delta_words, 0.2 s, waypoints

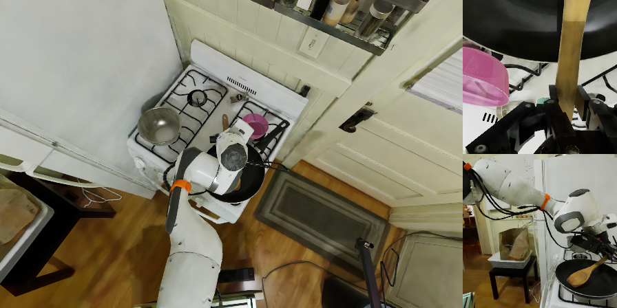R -16 839 344, -7 84 54, -99 -2 -10, 24. Camera 976, 0 96 30, 100 0 0

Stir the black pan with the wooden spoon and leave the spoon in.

R right 30 up 1 near 5 ccw 1 close 24
